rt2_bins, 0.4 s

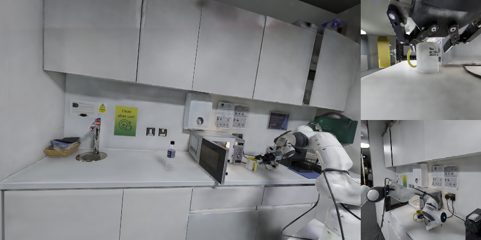R 596 -279 74, 37 86 -36, 92 -40 -1, 87. Camera -122 973 498, 86 -50 -10, -49 -86 12

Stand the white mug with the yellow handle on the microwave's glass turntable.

0 135 144 118 127 128 127 0
